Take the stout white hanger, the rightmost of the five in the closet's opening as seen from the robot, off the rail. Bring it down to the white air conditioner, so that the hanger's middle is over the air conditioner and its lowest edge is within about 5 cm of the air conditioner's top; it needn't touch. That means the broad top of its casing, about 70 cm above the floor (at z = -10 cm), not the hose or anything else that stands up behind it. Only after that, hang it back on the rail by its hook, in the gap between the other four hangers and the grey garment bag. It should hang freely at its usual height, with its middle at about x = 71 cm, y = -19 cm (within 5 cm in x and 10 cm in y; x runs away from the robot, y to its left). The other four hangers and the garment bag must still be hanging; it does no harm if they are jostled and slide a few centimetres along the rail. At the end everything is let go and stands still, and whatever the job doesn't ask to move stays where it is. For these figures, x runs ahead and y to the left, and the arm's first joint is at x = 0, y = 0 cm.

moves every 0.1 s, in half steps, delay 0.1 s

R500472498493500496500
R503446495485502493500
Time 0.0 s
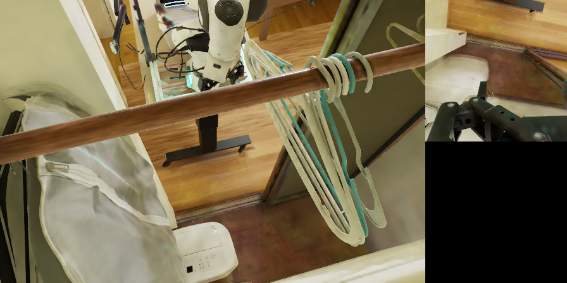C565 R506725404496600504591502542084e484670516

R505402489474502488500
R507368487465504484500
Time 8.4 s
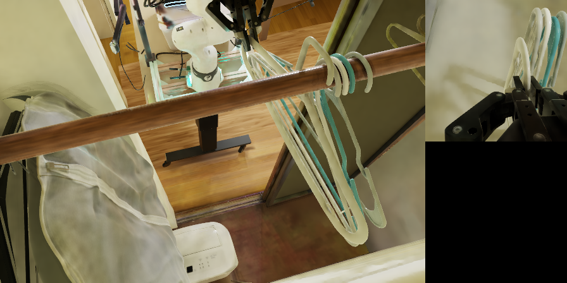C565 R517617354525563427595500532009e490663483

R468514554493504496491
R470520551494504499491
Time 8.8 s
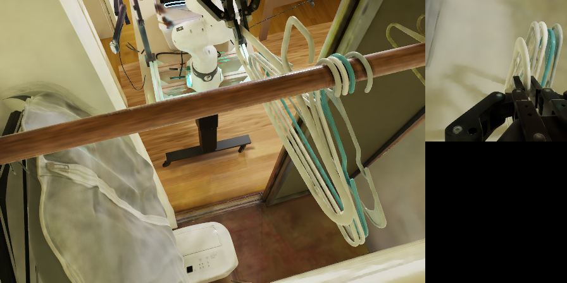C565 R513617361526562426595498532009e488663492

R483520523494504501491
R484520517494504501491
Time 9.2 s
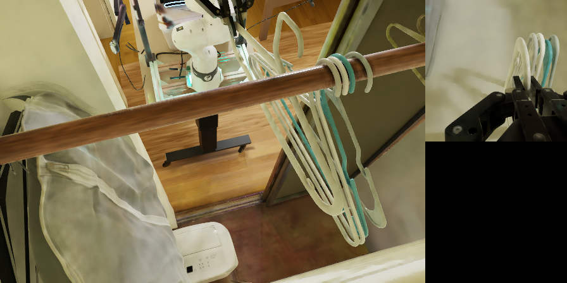C565 R512620364526562426595498531009e487664496

R482516517493504503491
R484514515493504503491
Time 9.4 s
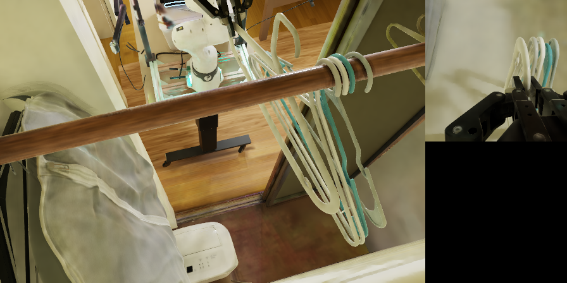C565 R511620365526562426595498531009e486664498

R485510511493504503491
R489508506493504503491
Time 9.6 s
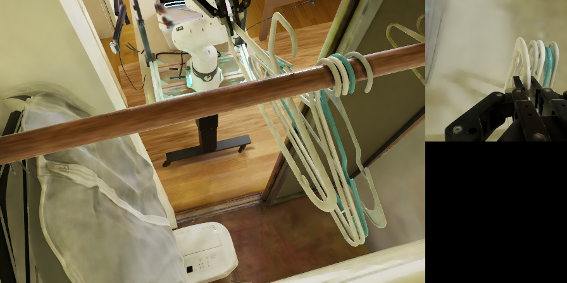C565 R511621366526562426595498531009e486665499

R491506502493504503491
R492504500493504503491
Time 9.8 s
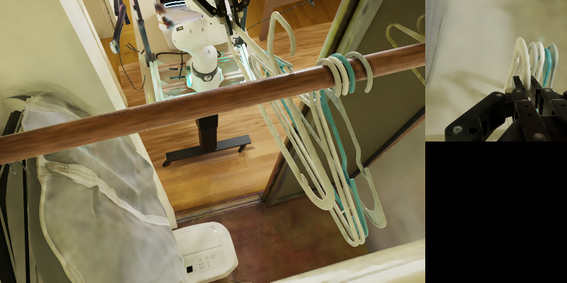C565 R511621366526562426595497531009e486665500

R492504500493504503491
R493504503495504503491
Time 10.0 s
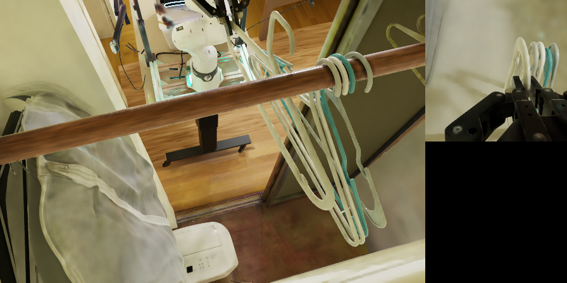C565 R510621366526561425595498531009e486665501

R497504503
R500504502
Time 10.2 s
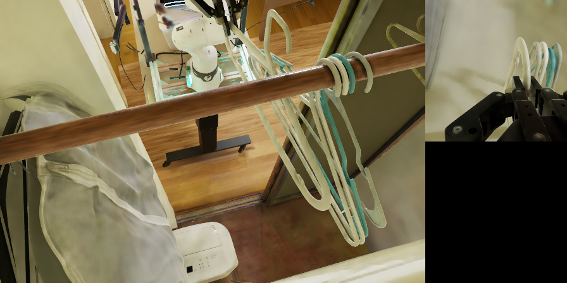C565 R509621366525560424595499530009e485665502

hold
hold
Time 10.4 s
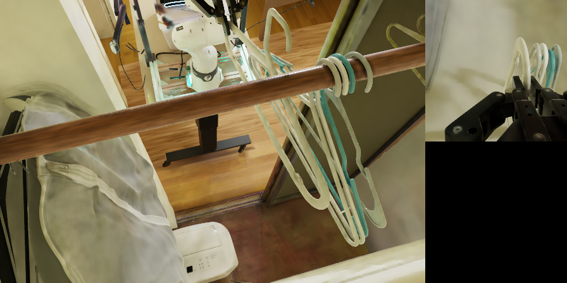C565 R509622366524560424595500530009e486665503

hold
hold
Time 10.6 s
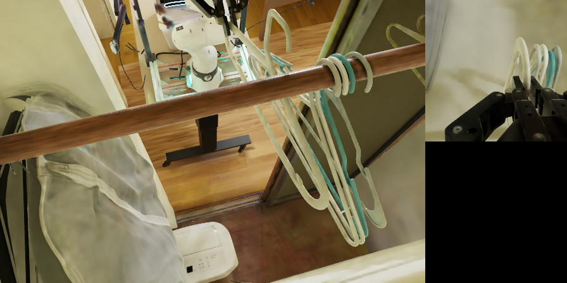C565 R509622366524560424595500530009e486665503

hold
hold
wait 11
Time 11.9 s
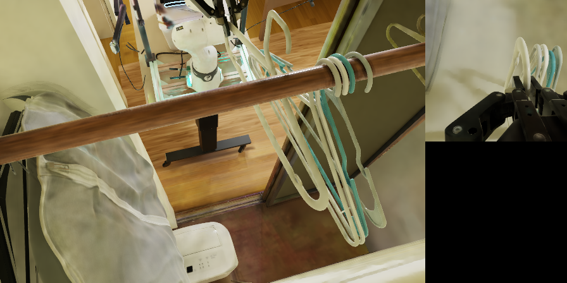C565 R509622366524560424595500530009e486665503

hold
hold
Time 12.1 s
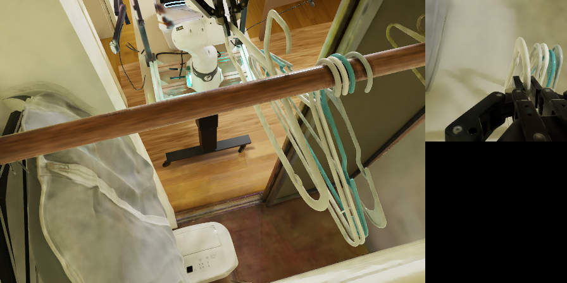C565 R509622366524560424595500530009e486665502

hold
hold
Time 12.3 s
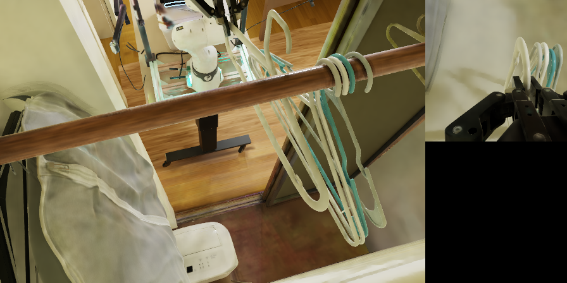C565 R509622366524560424596499529009e486665502

hold
R495524505502502500491
R490546508504504501491
R483582513506506501491
R480610518506508501491
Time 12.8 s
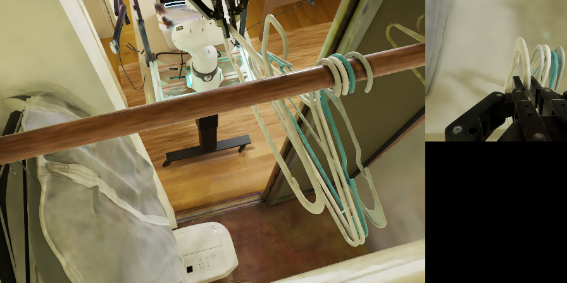C565 R508625365523561424596499528009e486665503

R482632518505510503491
R485646521505510503491
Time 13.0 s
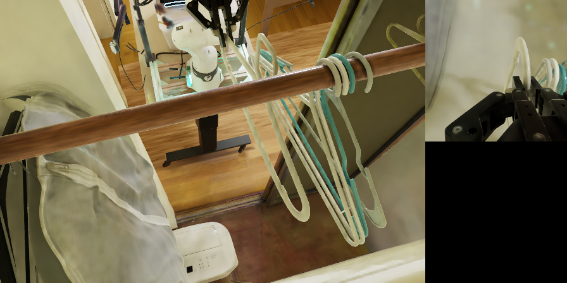C565 R506632365521563425597499526009e485666507

R490668518505510503491
R493684515505512503491
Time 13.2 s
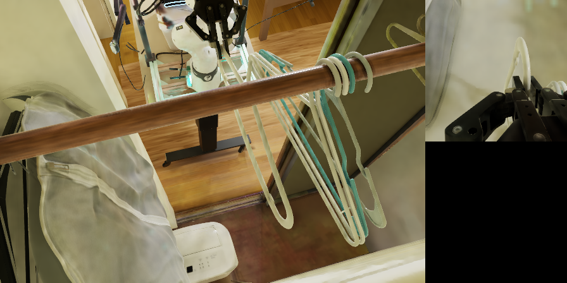C565 R505642364518565426597499523009e485668511

R494696509505512503491
R495702505505512503491
